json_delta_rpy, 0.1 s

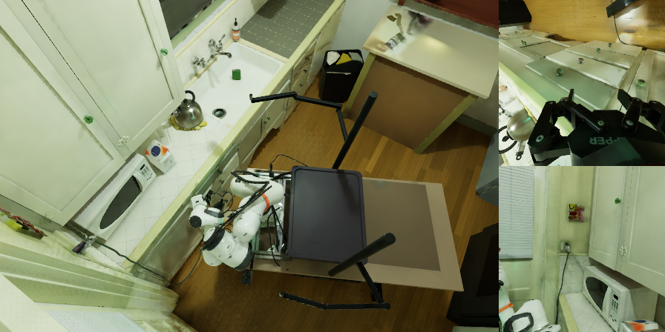R 305 -87 -73, 2 -67 -75, 35 70 -62, 88. Camera -25 549 1644, 5 -46 -89, -99 -11 0

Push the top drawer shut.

{"done": true}
